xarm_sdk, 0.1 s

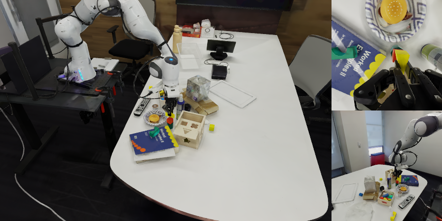R 620 -220 116, 0 0 -100, 46 89 -1, 17. Camera 752 -1228 955, -12 77 -63, 99 16 0
arm.set_servo_cartesian([619.6, -220.4, 116.2, -179.7, -0.1, 152.8])
arm.set_gripper_position(163)

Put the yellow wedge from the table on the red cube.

arm.set_servo_cartesian([620.9, -219.9, 116.3, -179.7, 0.1, 153.0])
arm.set_gripper_position(4)
